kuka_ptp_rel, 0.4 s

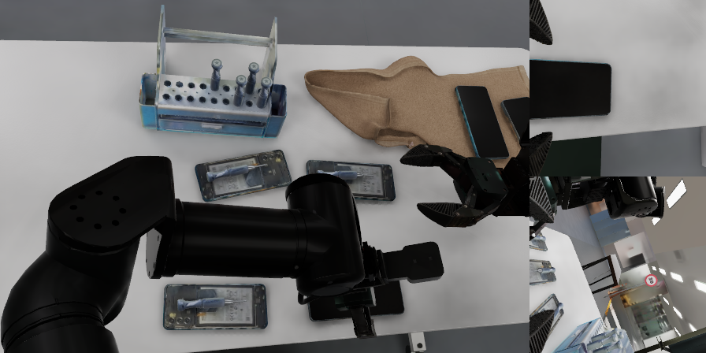R joints -30 -40 39 -63 -56 -1 81, 447 -133 172, 3 100 4, 93 -2 -36, 94. L joints -74 19 -102 -105 69 52 5, 304 -107 24, 2 -43 -90, -100 -4 0, 94. Camera 152 207 889, 38 -16 -91, -6 -99 15

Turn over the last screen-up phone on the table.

R: GRIP(93.9)
L: PTP_REL {A1 0.95, A2 -0.81, A3 -0.79, A4 1.71, A5 -1.30, A6 -1.12, A7 -0.46}
L: GRIP(94.1)
